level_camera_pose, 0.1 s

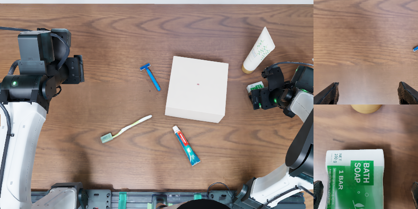R 378 869 345, -13 86 49, 96 0 27, 91. L -236 642 340, 2 77 64, 100 -1 -1, 61. Camera 895, 0 94 33, 100 0 0
R594717336487586549596500527091 L441660335502577564600499499061

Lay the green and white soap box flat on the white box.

R593719335486587548596500529086 L441660335502577564600499499060
